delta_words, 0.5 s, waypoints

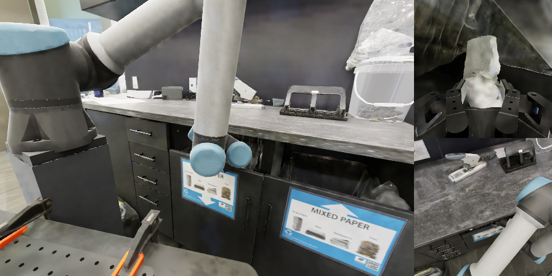R 60 274 723, -13 25 96, -91 35 -22, 48. Camera 150, 1 32 95, 100 -2 0

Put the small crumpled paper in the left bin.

R right 7 down 3 away 9 tipnear 2 cw 2 tipleft 6 close 39
